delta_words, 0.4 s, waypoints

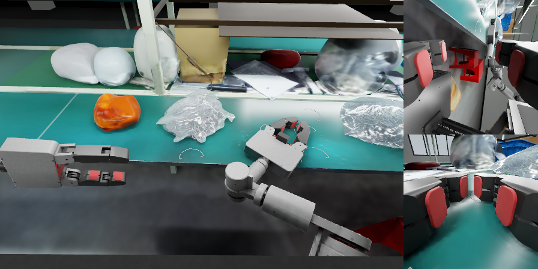R 413 560 603, 69 4 72, 73 1 -69, 20. L -259 532 357, 93 33 19, 33 -94 1, 106. Base. Head 0 46. Camera 580, 0 72 69, 100 0 0

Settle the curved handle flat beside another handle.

R left 3 up 1 away 1 tipaway 0 close 20 L right 0 tipaway 0
